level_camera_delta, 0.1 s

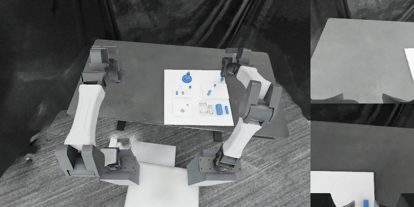R 392 798 616, 1 70 71, 100 -1 0, 35. L -193 641 476, 2 66 75, 100 1 -3, 74. Camera 871, -1 88 47, 100 1 0

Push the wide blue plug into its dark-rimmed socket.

R503503497501500499501 L500500500500500500500
